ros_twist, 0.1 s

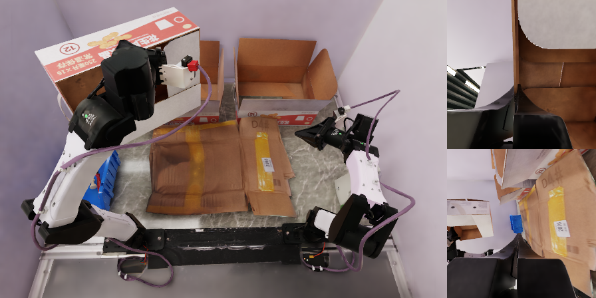R 286 -262 225, 68 66 -32, -12 -33 -94, 0. L 295 214 565, 100 6 -7, -7 5 -100, 3. Camera -191 45 943, 50 -6 -86, -5 -100 4

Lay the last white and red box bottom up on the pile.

right_twist: {linear: {x: 0.000, y: 0.000, z: 0.000}, angular: {x: 0.00, y: 0.00, z: 0.00}}
right_gripper: {position: 0.000}
left_twist: {linear: {x: -0.067, y: -0.125, z: -0.013}, angular: {x: 0.01, y: 0.01, z: -0.36}}
left_gripper: {position: 0.000}
